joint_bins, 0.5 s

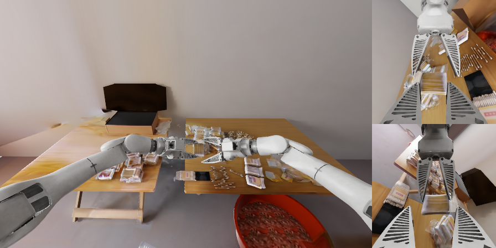R joints -16 -46 -41 -76 -2 24 41, 649 -62 129, 45 77 -45, 71 1 71, 103. L joints 9 43 54 -83 1 -13 -33, 654 -18 133, 45 -77 -45, -70 0 -71, 64. Base. Camera 42 27 634, 87 1 -50, 0 -100 0

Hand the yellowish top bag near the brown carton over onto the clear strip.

128 128 128 128 128 127 128 221 128 128 129 127 128 129 128 101 128 128 128
